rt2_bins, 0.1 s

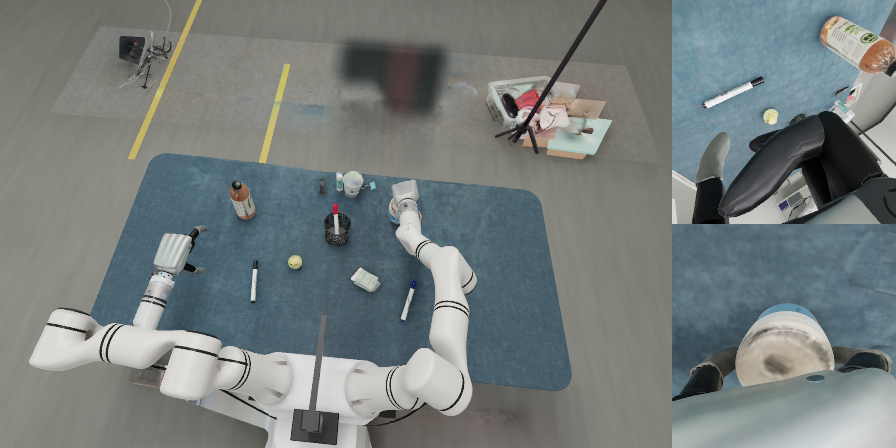R 612 -207 90, -1 -1 -100, 99 12 -1, 74, tips 2 83 135, -5 148 144, -16 85 90, -29 92 71, -48 91 67. L 331 374 224, 43 -49 -75, 87 1 49, 103, tips 3 70 139, 11 162 138, 21 84 89, 45 91 98, 52 87 60. Camera -99 -32 1259, 47 3 -88, 10 -100 2

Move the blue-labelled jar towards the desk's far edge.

0 131 129 126 128 128 129 183 128 128 128 128 128 128 128 128 128 128 128 128 128 128 128 128 128 128 128 128 128 0 128 128 128 128 128 128 128 128 128 128 128 128 128 128 128
